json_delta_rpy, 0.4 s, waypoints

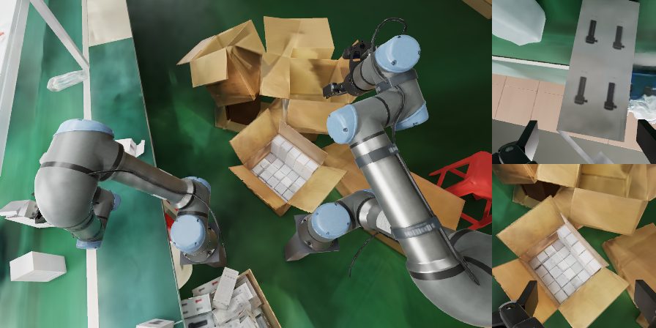R 372 -310 423, 48 -1 -88, 1 -100 2, 88. L 170 874 156, 0 91 -43, -98 -9 -19, 88. Camera -179 44 1029, 46 -2 -89, -9 -100 -2

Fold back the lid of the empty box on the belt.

{"left": {"position": {"x": 12.0, "y": 18.7, "z": 51.1}, "rotation": {"roll": 5.3, "pitch": -25.2, "yaw": 8.5}}}
